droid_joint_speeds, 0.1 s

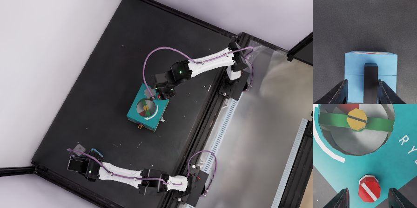R joints 42 104 97 -62 -4 -11, 307 -18 176, 21 28 -94, 80 -60 0, 35. L joints 15 121 103 -51 9 27, 484 401 103, 38 -7 -92, -24 -97 -2, 27. Camera 192 275 1369, 9 -20 -98, -90 -43 0

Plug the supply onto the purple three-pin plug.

[0.00, 0.00, 0.00, 0.00, 0.00, 0.00, 0.60, 0.00, 0.04, 0.03, -0.04, 0.02, 0.00, 0.70]
